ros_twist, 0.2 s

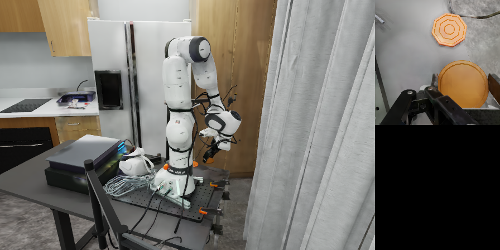R 65 264 66, -44 13 -89, 33 94 -3, 67. Camera 349 -938 769, -30 88 -37, 95 32 0

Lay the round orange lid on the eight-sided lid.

twist: {linear: {x: -0.002, y: -0.001, z: 0.001}, angular: {x: 0.00, y: -0.01, z: 0.00}}
gripper: {position: 0.027}
